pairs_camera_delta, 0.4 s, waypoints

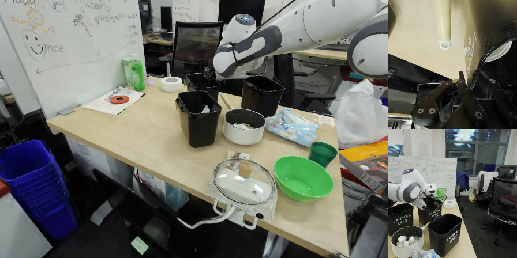R 93 -228 949, -21 38 90, -96 9 -26, 32. Camera 484, 2 -83 -56

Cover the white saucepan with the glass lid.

position x=-2 y=+0 z=+0 rotation rx=-0.1 ry=-0.2 rz=+0.6 grip=-1
